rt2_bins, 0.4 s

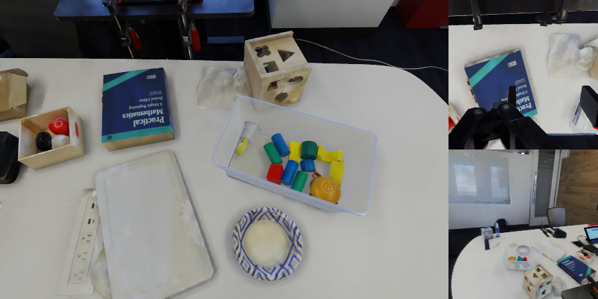R 290 -57 444, -9 22 -97, 8 97 21, 64. Camera 868 215 598, -45 -2 -89, 0 100 -2

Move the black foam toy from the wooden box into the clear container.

0 158 105 102 120 130 97 67
